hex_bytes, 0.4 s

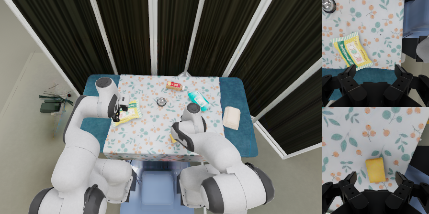R 186 1086 410, 1 100 3, 25 2 -97, 85. L -232 932 449, 1 100 1, -6 1 -100, 85. Camera 1237, 2 88 47, 100 -2 0

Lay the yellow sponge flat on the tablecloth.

7227DFA1D7F980E70A004800800800800800800003
